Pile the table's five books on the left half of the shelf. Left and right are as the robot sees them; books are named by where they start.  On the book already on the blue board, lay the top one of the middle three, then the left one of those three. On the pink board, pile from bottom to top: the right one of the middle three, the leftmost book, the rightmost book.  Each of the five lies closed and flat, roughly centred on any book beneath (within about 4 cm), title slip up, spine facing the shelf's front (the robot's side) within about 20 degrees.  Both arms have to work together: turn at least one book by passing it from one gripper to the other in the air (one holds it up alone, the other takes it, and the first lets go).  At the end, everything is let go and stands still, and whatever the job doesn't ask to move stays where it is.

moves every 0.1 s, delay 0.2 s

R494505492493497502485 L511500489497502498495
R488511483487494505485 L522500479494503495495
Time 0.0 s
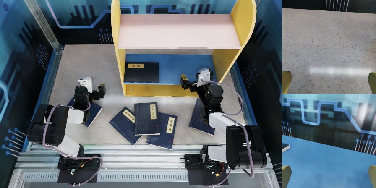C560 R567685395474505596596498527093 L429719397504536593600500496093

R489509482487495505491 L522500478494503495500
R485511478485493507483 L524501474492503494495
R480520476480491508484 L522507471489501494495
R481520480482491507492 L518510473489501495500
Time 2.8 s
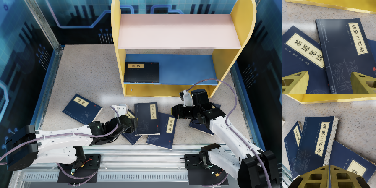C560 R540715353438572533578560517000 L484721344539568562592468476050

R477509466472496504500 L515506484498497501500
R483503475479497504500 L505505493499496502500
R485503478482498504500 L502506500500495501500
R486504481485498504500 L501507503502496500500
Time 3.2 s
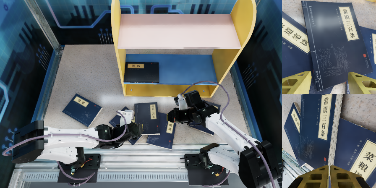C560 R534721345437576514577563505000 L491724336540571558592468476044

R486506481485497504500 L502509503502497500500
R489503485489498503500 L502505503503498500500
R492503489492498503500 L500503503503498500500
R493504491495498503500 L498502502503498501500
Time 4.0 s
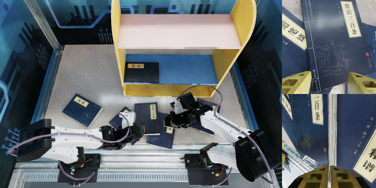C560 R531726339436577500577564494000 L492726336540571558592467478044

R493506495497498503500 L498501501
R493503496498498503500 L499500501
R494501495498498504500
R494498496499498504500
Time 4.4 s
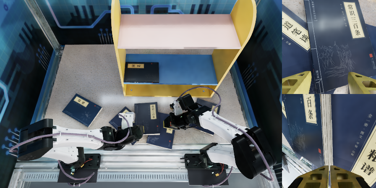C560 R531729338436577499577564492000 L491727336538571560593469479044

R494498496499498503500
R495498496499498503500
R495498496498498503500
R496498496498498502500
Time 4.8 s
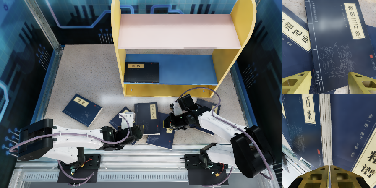C560 R531729338435576499576564492000 L491727336537571560593469479044

R497499496
R498499498
hold
hold
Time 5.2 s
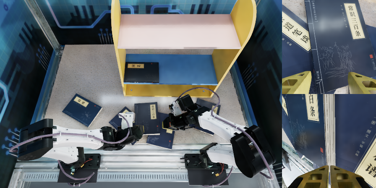C560 R529729337434575497575566493000 L491727336537571560593469479044

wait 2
R500506501500499500500 L499507500
R501514502 L498514499500499500500
R500518502 L498520499
R500519502 L499522499
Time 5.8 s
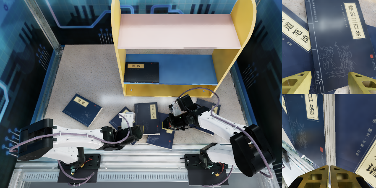C560 R529730337434575495575566492000 L491728336537571560593469479044

R499515503504499501500 L501517500
R498512504504499501500 L503512501501499496500
R498510504504499501500 L503508501501499496500
R499509503503499501500 L501508500
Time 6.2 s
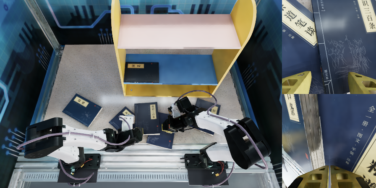C560 R529736336435575494576565491000 L490734336535573559594471480044

R500509502503499500500 L504507499500500498500
R501511500 L506507498
R503513498 L513506497499501497500
R505515497 L520504496498502495500
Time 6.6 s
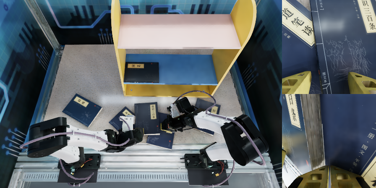C560 R528736338432573495573567493000 L491735336536571561593469481044

R506515496500500496500 L525501495496503493500
R508515496499500495500 L525498493496504492500
R508515495499501495500 L528496492495505490500
R508515495499501495500 L531495492494506489500
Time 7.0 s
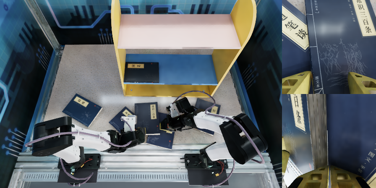C560 R527737338430572496572569494000 L493735337535568564593469481044

R508515495499500495500 L533493491494506487500
R508515495499501495500 L536491491494507486500
R508515495499501495500 L538489490493507485500
R508515495499501495500 L541488490493507484500
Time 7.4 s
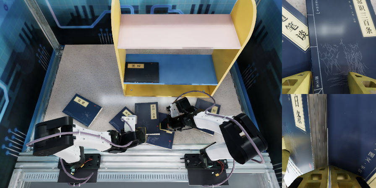C560 R527737338430572496572569494000 L493735338535568565594470481044

R508515495499500495500 L543486489493508483500
R508515495499500495500 L544486489493508482500
R508515495499501494500 L543486489493508482500
R508515496499500494500 L543485489493508482500
R508515495499500494500 L543486489493508482500
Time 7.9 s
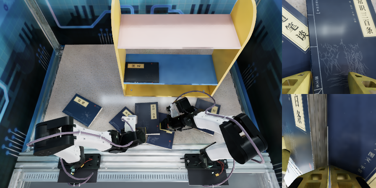C560 R527737338430571496572570494000 L493736338534568565594471481044

R508515495499500495500 L543486489493508482500
R508515496499500494500 L544485489493508482500
R508515495499500494500 L543486489493508482500
R508515496499500494500 L543486489493508482500
R508515495499500494500 L543485489493508482500
R508515495499500494500 L540475491494508481500
R508515496499500494500 L536465493495508481500
R508515495499500494500 L537461492494508482500
R508515495499500494500 L538458492495508484500
R508515495499500494500 L537456493496507488500
R508515496499501494500 L537456493497506490500
R508515496499500494500 L537455493497506491500
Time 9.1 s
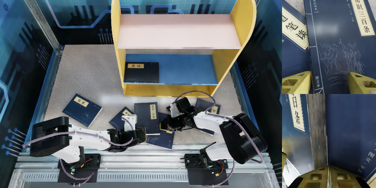C560 R527737338430571496572570494000 L493733337534571562594472481044

R508515495499500494500 L537456492498506492500
R508515495499501494500 L538457492498505494500
R508515495499500494500 L539459491498505495500
R508515496499501494500 L539464491498505497500
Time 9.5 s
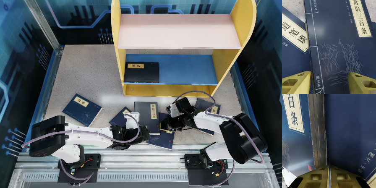C560 R527737338430571496572570494000 L494728337527575561596480481044

R508515495499501494500 L538472490498504499500
R508515496500500494500 L537479489497504501500
R508515495499501494500 L536483489496504502500
R508515495499501494500 L536486489496503502500
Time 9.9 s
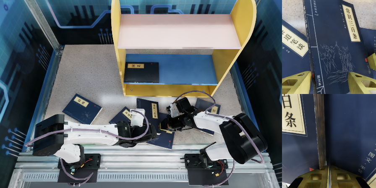C560 R527737338430571496571570494000 L497719337520576562598491480044

R508515496499501494500 L537488489496502502500
R508515495499501494500 L537491489496502503500
R508515495499501494500 L536494490496502504500
R508515495499501494500 L534498490495501504500
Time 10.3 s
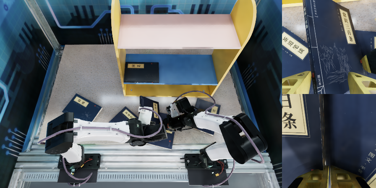C560 R527737338430571496571570494000 L502713337510576564598504480044

R508515495499501494500 L530503490495501504500
R508515495499501494500 L524508490495500504500
R508515495499501494500 L515513489494500503500
R509515495499501494500 L511515490494500504500
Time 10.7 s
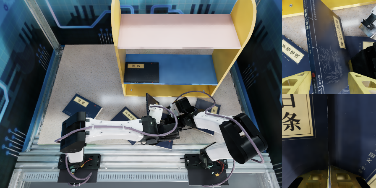C560 R526737338430571496571570494000 L510707338505575566597511480044

R509515495499501494500 L510515490494500504500
R509515495499501494500 L511514490494500505500
R508515495499501494500 L512514490494500506500
R509515495499501494500 L509515490494500505500
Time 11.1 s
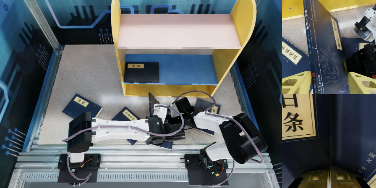C560 R526737338430571496571570494000 L513706338502575566597514480044

R509515495499501494500 L505516490494500505500
R509515495499501494500 L500517490494500504500
R509515495499501494500 L500518491494500504500
R509515495499501494500 L499518491494500504500
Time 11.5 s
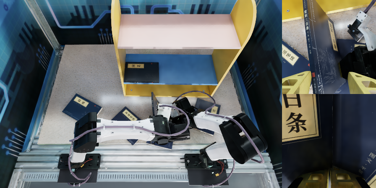C560 R526737338430571496571570495000 L516705338502574567597516480044

R509515495499501494500 L499518491494500504500
R509515495499501494500 L499517491494500503500
R509515495499501494500 L499517491494500503500
R509515495499501494500 L499517491494500503500
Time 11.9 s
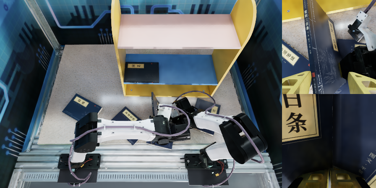C560 R526737338430571496571570495000 L516705338501574567597516480044

R509505506500501492500 L499517491494500503500
R509495517501502490500 L499517491494500503500
R509485528502503489500 L499517491494500503500
R511476535504503488500 L499517491494500503500
R515474533503503486500 L499517491494500503500
R519481525501503486500 L499517491494500503500
R518480518499503485514 L499517491494500503500
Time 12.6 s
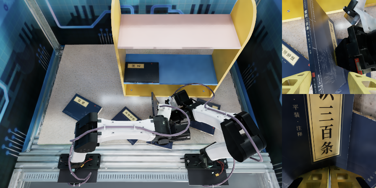C560 R525729347433574499574567496000 L516705338501574567597516481044

R516477514499503484510 L499517491494500503500
R514478511499503485507 L499517491494500503500
R511474508499502485518 L499517491494500503500
R511472502498502484519 L499517491494500503500
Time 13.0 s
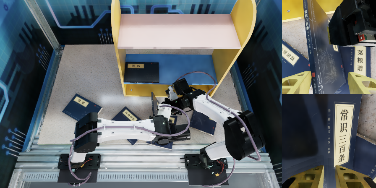C560 R526719356439579503579561496012 L516705338501574567597516481044

R509479498497501486511 L499517491494500503500
R505478495497502487521 L499517491494500503500
R502478493496503488520 L499517491494500503500
R490488493496503489524 L499517491494500503500
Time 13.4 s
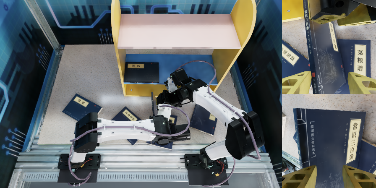C560 R525708359445583505583556498035 L516705338501574567597516481044

R482501496498503492515 L499517491494500503500
R482522497497504492512 L499517491494500503500
R485532501498505493505 L499517491494501503500
R491534507501505495500 L499517491494500503500
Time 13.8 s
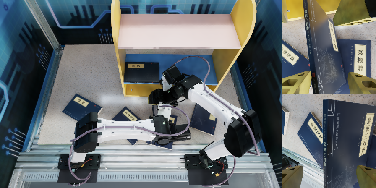C560 R519704356449586501586551498065 L516705338501574567597516481044

R495536509503505496500 L499517491494500503500
R502526511504504497500 L499517491494500503500
R505516511505503498500 L499517491494501503500
R518504511505503498492 L496504493497500504500
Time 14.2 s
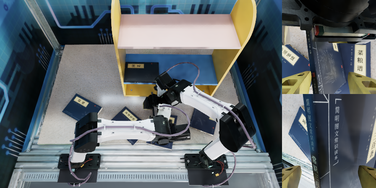C560 R515714354452588497587548494068 L516705338501574567597516481044

R532498511505503498492 L493491495499500504500
R539495509505502497485 L481484491498500497500
R540490506505501497490 L468478489497501490500
R529492500503499497495 L468479491498500490500
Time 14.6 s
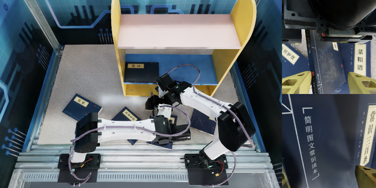C560 R518716356452588500587548493058 L516705337501575566597516481044

R522496495501498497500 L468476494499500485500
R518498493499498497500 L471480496499500482500
R516497493499498497500 L467489495498500484500
R515496494500499497492 L479488498499500487500
